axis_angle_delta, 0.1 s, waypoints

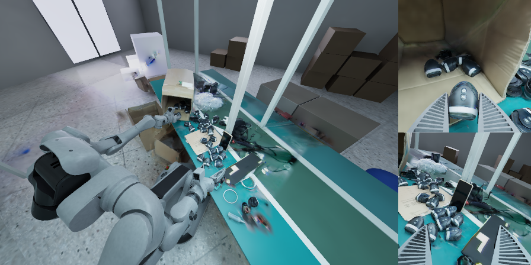R 356 -255 186, 92 1 -40, 14 -94 31, 119. L 735 293 79, 85 18 -50, 12 -98 -14, 54. Camera -2 -358 871, 59 33 -73, 50 -87 1

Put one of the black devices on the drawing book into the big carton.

left position: 1.4 0.9 -0.2; rotation: -0.21 -0.04 0.98 0.8; gripper: 5.0
